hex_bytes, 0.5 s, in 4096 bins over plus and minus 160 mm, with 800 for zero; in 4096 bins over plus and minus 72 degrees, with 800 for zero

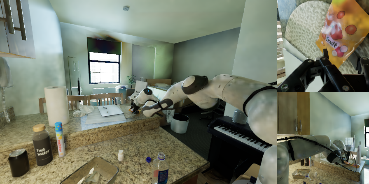R -47 392 1037, -36 69 63, 34 73 -60, 44. Camera 540, 1 19 98, 100 -3 0

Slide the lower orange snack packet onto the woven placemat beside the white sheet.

7FD7FD7F58008058017FE
